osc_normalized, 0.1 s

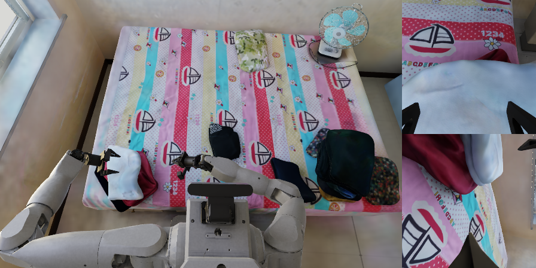R 427 203 193, 18 86 -48, 31 41 86, 0. L 393 507 215, 5 -76 -65, -100 -8 2, 89. Camera 20 55 1391, 43 0 -90, 2 -100 1

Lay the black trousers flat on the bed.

[0.052, -0.134, 0.008, -0.010, 0.047, -0.040, 1.00, 0.071, -0.164, -0.005, 0.003, -0.006, -0.003, -1.00]
